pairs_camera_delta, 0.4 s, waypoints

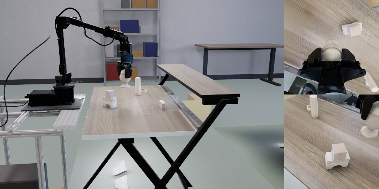R -75 -87 1234, 2 97 24, -61 -18 77, 49. Camera 362, 0 -97 -24

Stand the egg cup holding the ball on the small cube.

position x=-65 y=-23 z=+27 rotation rx=+0.4 ry=+27.9 rz=+6.7 grip=-42
